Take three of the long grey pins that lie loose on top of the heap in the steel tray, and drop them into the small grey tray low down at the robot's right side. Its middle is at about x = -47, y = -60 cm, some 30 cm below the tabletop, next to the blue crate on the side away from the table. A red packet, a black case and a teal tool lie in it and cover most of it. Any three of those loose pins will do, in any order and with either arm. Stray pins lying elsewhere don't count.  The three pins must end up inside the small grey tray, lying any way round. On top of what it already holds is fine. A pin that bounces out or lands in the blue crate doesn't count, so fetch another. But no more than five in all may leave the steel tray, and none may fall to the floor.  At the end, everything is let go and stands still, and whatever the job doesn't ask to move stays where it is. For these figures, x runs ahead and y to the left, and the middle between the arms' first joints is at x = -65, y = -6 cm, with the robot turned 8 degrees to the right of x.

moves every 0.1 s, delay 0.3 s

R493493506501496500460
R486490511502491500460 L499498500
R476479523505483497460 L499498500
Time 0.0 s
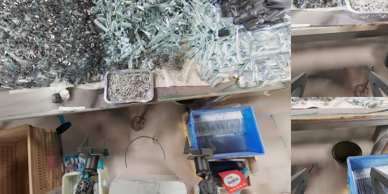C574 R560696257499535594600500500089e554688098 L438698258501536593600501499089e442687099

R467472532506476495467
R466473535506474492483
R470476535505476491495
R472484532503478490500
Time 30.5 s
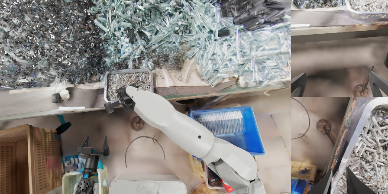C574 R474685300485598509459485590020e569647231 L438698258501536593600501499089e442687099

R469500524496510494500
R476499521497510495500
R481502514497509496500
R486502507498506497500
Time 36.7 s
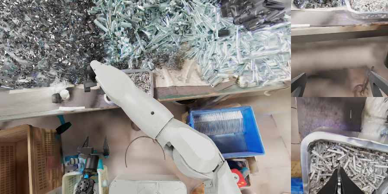C574 R455685315499600501476499597004e537627241 L438698258501536593600501499089e442687099

R534504479503492506496
R536503477503493507496e564511493
R537503475504493507496e563511489
R539503472504494507496e564513483
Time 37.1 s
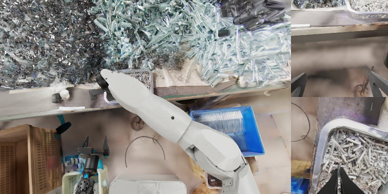C574 R463685308493600505466493594004e555630241 L438698258501536593600501499089e442687099

R542506468503495507496e563517478
R545510465502496507496e564518472
R547511464503497507496e564518468
R549512462503498506496e564517463
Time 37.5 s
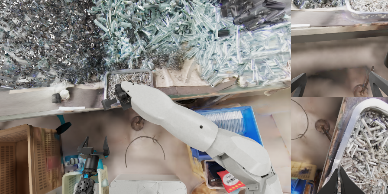C574 R475684299484598510460484590004e577634236 L438698258501536593600501499089e442687099

R550514460502498506496e563515459
R553518458501499505496e562513455
R554520457501501505496e561511450
R556523455500502504496e560508446
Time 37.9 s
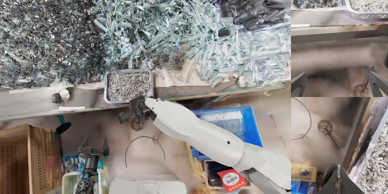C574 R490687287475596514458477588004e598640226 L438698258501536593600501499089e442687099

R558526452500502503496e557505444
R559529451499503501496e555501441
R543523464e538500457
R544524463498503500496e536496456
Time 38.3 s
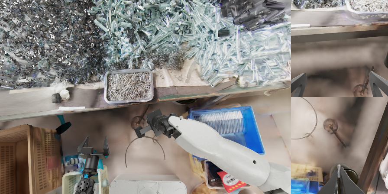C574 R507692273470594516460473587004e616643210 L438698258501536593600501499089e442687099

R546526462499504500496
R531518472
R538522469497503498496
R541523464498503498496
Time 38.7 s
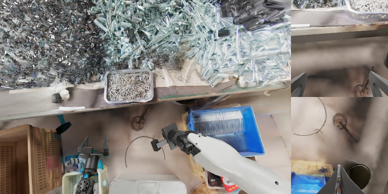C574 R523700260470594517464472589004e631643193 L438698258501536593600501499089e442687099

R553528455497504497496
R561534451495505495496
R558533452495505494496
R556530454495504494496
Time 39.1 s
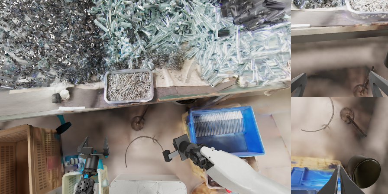C574 R538708247472594517467474591004e642638179 L438698258501536593600501499089e442687099

R554528455495503494496
R554529455495504493496
R555529454495504493496
R555529454495503493496
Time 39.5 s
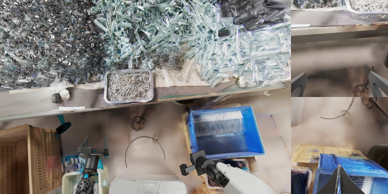C574 R561721229481597513472482594004e651628162 L438698258501536593600501499089e442687099

R555529454495503492496
R553534458495504493496
R549539459495504494496
R542549464496505495496
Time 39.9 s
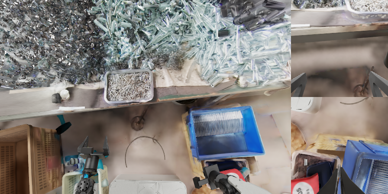C574 R580732211490599506475491596004e656618151 L438698258501536593600501499089e442687099

R534557467496507496496
R519557477497507499496
R506553484499506501496e490536496
R499537491500505501496e491529495
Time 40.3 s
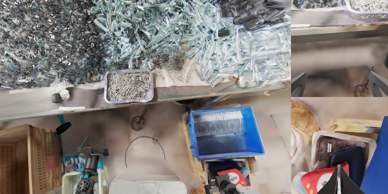C574 R601748197500600502482498598004e657616146 L438698258501536593600501499089e442687099

R498530492501504501496e492523495
R498523486
R497511486
R495502496
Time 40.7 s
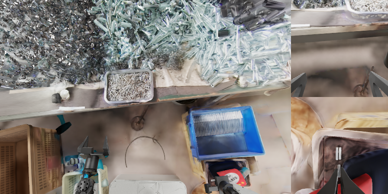C574 R605764194501600502489498599004e655624146 L438698258501536593600501499089e442687099

R497499503
R498500502
R498500501
R498500500
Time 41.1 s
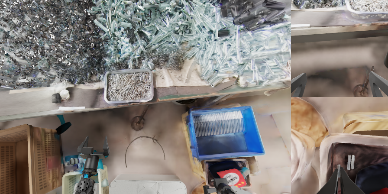C574 R606769189501600500491500600004e653628145 L438698258501536593600501499089e442687099

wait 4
R499500500500500500540
R500499500500500500540
R499491501500500500540
R498484501500500500540
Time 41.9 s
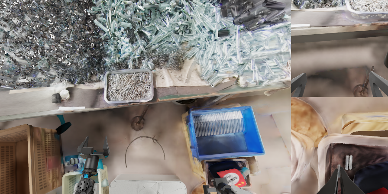C574 R605769190501600500491500600009e653628145 L438698258501536593600501499089e442687099

R499467503500500500540
R501455505500501499529
R502448507500501499512
R502448506
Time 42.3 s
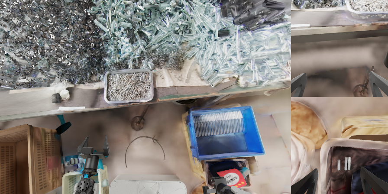C574 R602764189499600500490500600069e654625144 L438698258501536593600501499089e442687099

R502462504
R502476502
R502490501
R502497499
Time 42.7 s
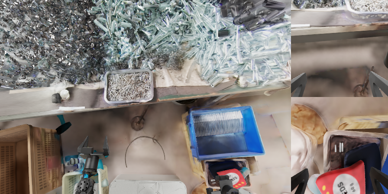C574 R601745192499600500491500600088e658613143 L438698258501536593600501499089e442687099

hold
hold
hold
hold
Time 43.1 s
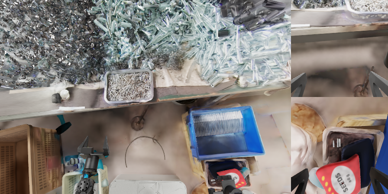C574 R602741193499600501491499600088e659609142 L438698258501536593600501499089e442687099

hold
hold
hold
hold
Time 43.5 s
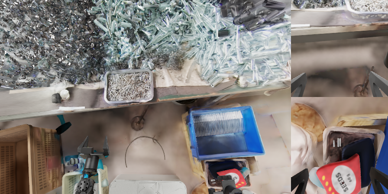C574 R602741193500600500491500600088e659609142 L438698258501536593600501499089e442687099

hold
hold
hold
hold
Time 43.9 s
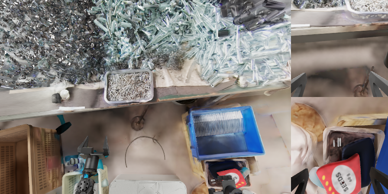C574 R602741193500600500491500600088e659609142 L438698258501536593600501499089e442687099

hold
hold
hold
hold
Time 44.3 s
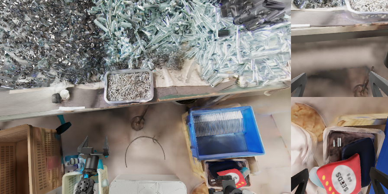C574 R602741193500600500491500600088e659609142 L438698258501536593600501499089e442687099

done
